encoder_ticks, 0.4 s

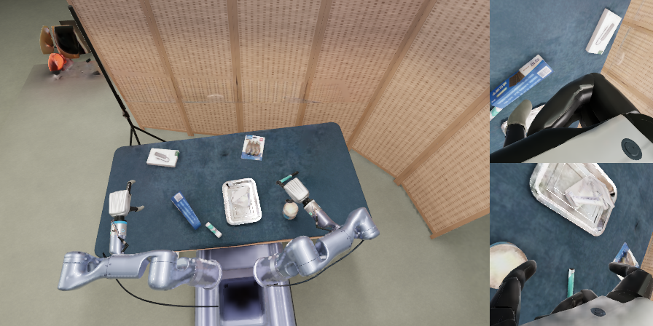R joints 23 -73 1 -86 -102 81 -11, 369 -227 177, 34 43 -84, 71 46 53, 86, tips 15 80 131, 8 148 142, -6 83 88, -24 75 84, -40 78 72. L joints -4 -52 -7 -105 81 89 -5, 344 431 276, 61 -32 -72, 79 24 57, 105, tips -17 67 140, -11 156 142, 6 79 94, 21 77 76, 36 81 62. Camera -162 -35 1337, 52 -1 -85, -5 -100 -2
2309,1220,2061,1068,888,2965,1919,86,15,80,131,8,148,142,-6,83,88,-24,75,84,-40,78,72,1999,1456,1967,848,2975,3062,1986,105,-17,67,140,-11,156,142,6,79,94,21,77,76,36,81,62

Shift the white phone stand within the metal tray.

2428,1204,2060,1110,865,2887,1938,70,15,83,128,7,143,143,-6,83,88,-24,75,84,-40,78,72,1999,1456,1967,848,2975,3062,1986,105,-17,67,140,-11,156,142,6,79,94,21,77,76,36,81,62
